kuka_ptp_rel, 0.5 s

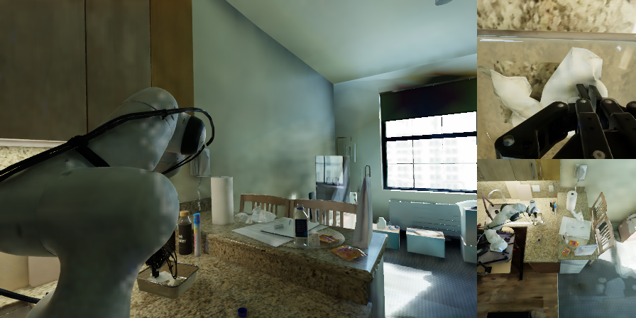R joints 26 48 23 -99 -29 142 53, 434 484 51, -2 -1 -100, -24 97 -1, 8. Camera -120 -338 490, 81 59 1, 59 -81 -2

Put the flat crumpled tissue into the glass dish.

PTP_REL {A1 0.19, A2 -0.07, A3 -0.14, A4 0.20, A5 0.34, A6 -0.39, A7 -0.12}
GRIP(40.3)
